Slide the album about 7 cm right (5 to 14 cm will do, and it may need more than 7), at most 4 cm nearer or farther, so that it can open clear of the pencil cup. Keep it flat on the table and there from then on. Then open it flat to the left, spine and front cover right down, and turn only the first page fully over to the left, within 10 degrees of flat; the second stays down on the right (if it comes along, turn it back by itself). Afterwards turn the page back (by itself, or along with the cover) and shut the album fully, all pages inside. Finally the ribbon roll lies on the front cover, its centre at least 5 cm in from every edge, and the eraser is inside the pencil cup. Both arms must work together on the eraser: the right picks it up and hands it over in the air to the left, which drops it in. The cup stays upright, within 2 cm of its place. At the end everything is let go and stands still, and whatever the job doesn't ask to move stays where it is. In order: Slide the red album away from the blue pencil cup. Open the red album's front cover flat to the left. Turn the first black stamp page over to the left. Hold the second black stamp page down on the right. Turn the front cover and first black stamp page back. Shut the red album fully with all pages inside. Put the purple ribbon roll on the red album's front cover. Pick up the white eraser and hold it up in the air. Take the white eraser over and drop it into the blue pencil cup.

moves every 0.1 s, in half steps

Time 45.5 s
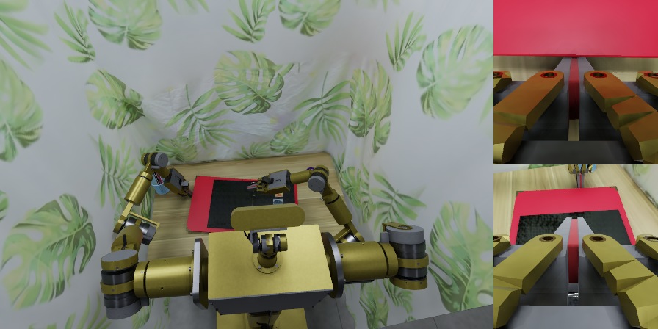C555 R495779411418556512514499599000e601771347 L417824427537593499497501400000e374747353

R516524499
R516524499
R515522500
R515522500
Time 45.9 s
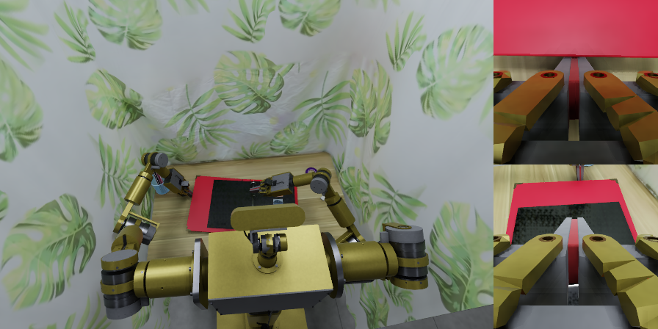C555 R498783411418556512514499599000e604773344 L417824427537593499497501400000e374747353

R516524499
R516524499
R516524499
R516524499
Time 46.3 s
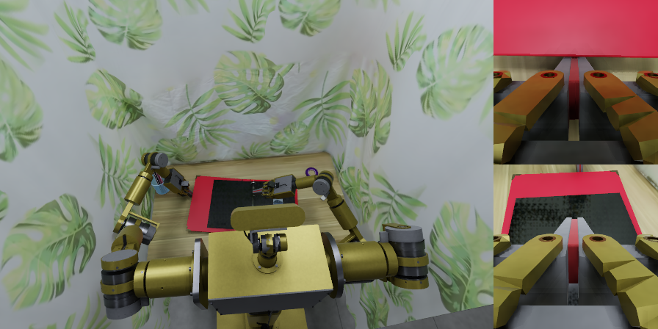C555 R501788411418556512514499599000e606774342 L417824427537593499497501400000e374747353

R516524499
R515524500
R515524500
R514522498e524504491
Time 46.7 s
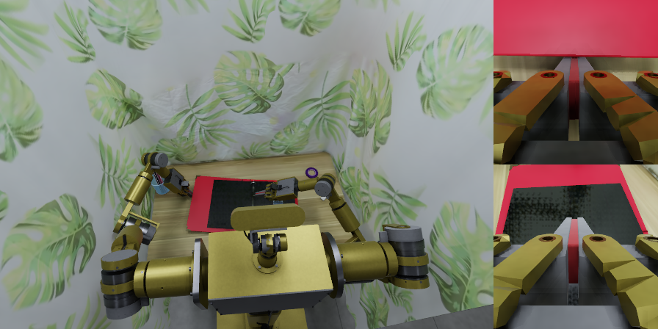C555 R505793411418556513514499599000e609776339 L417824427537593499497501400000e374747353

R516524499e524504491
R516526499
R514524498
R516524499
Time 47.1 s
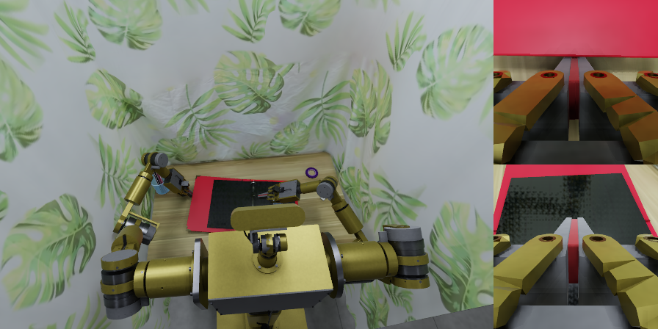C555 R508798410418556512514499599000e613776337 L417824427537593499497501400000e374747353

R516524499
R515524500
R515524500
R512524498
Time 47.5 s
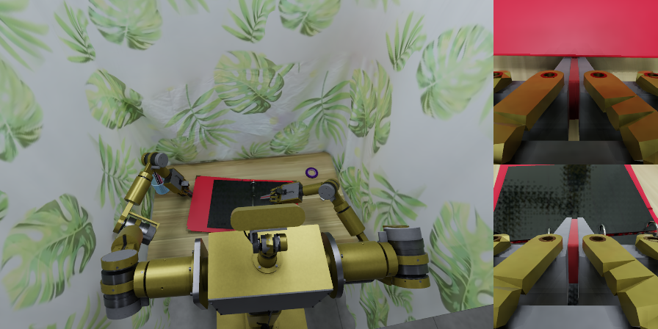C555 R511803410418556512514499599000e615777335 L417824427537593499497501400000e374747353

R508522500
R506520498
R504518499
R504516499
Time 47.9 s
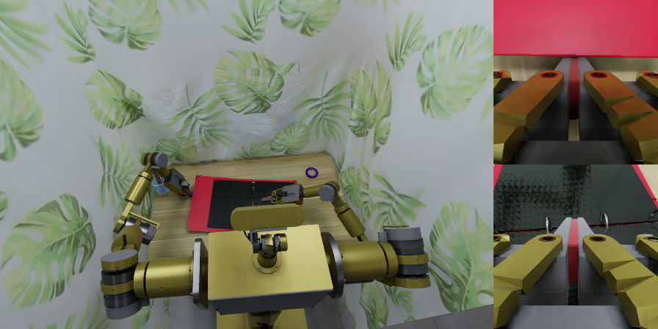C555 R512807410418556512514499599000e616777333 L417824427537593499497501400000e374747353

R504514501
R504514501
R504510499
R502508499
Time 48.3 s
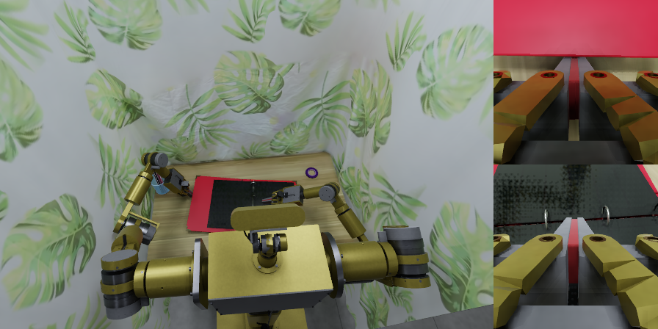C555 R513810410418556512514499599000e616778332 L417824427537593499497501400000e374747353

R500510500
R500510500
R500508500
R500508500e491504492
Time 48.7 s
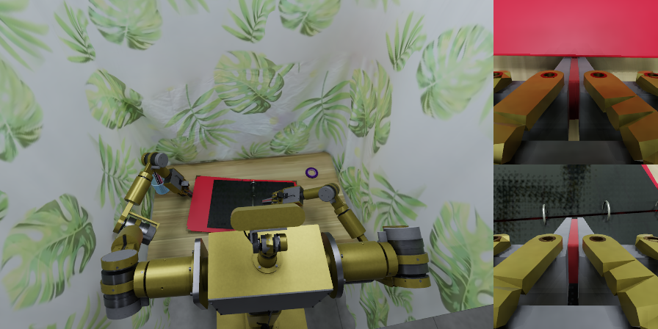C555 R514812411418556513514499599000e616778332 L417824427537593499497501400000e374747353

R499508498e491504492
R498504499
R500506500
R500506500
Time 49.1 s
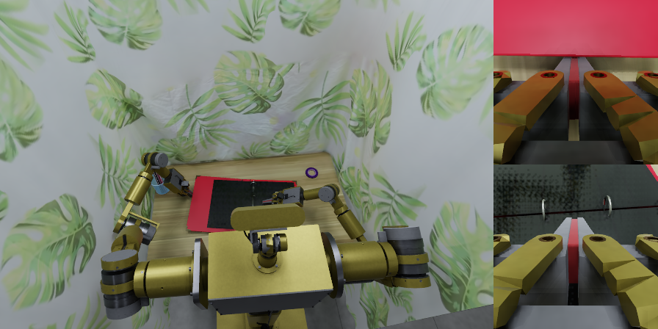C555 R514813410418556512514499599000e615778331 L417824427537593499497501400000e374747353

R500504500
R500504500
R500504500
R500504500
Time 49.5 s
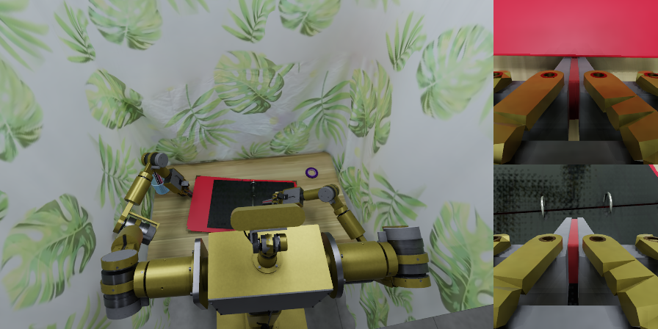C555 R514814410418556512514499599000e615778331 L417824427537593499497501400000e374747353

R500506500
R500506500
R500504500
R500504500
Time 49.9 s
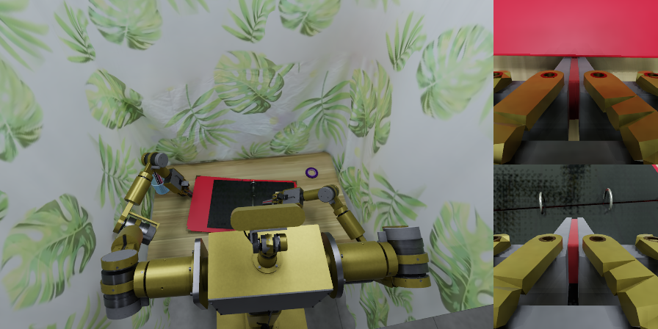C555 R514816411418556513514499599000e615778331 L417824427537593499497501400000e374747353

R500504500
R500504500
hold
hold
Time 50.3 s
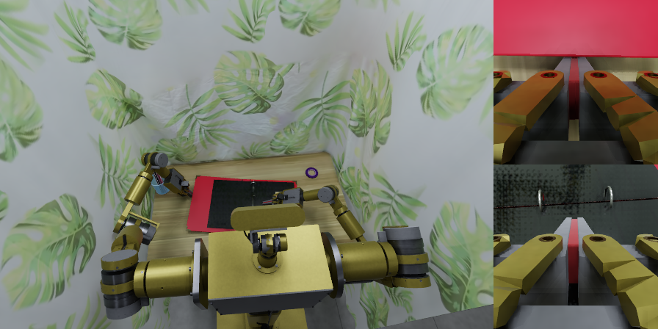C555 R514816411418556513514499599000e615778331 L417824427537593499497501400000e374747353

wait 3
R500504500
R500506500
R500504500
R500504500
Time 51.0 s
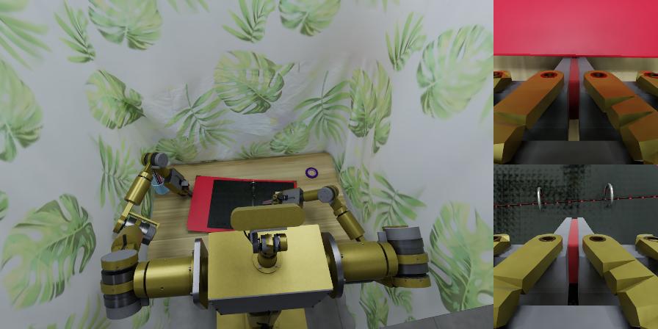C555 R514817411418556513515499599000e615778331 L417824427537593499497501400000e374747353

R500504500
R500504500
R500504500
R500504500
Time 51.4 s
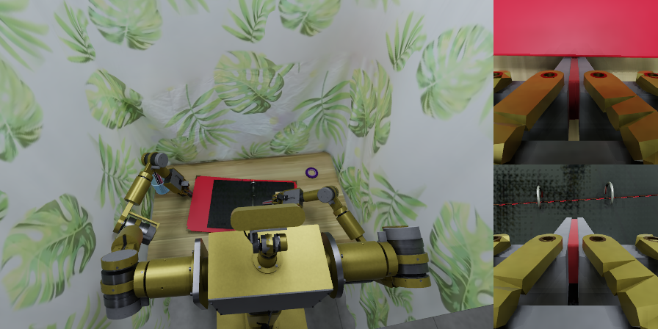C555 R514818411418556513515499599000e615778330 L417824427537593499497501400000e374747353

R500500500
R500500500
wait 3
R500504500
hold
hold
